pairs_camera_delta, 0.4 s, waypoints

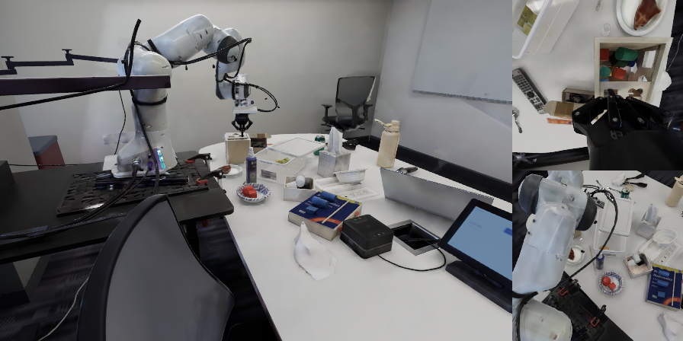R -83 -214 1624, 0 92 38, -99 6 -14, 0. Camera 580, 0 -92 -39

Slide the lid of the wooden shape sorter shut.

position x=+0 y=+11 z=-8 rotation rx=+0.6 ry=-0.3 rz=+0.4 grip=-1
